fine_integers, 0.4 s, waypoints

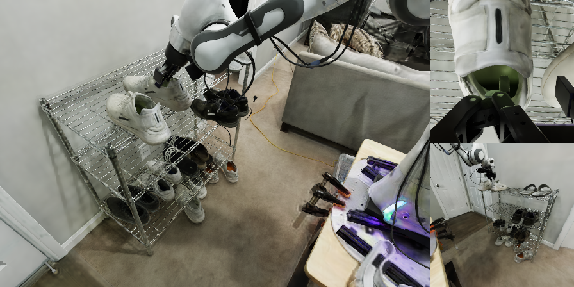R 785 208 252, 51 11 -85, -17 98 2, 46. Camera 220 673 661, 42 -58 -70, -79 -61 4
78540,20780,25238,-2167,25875,909,4605

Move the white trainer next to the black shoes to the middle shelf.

81185,21298,22542,-2156,25634,919,4564
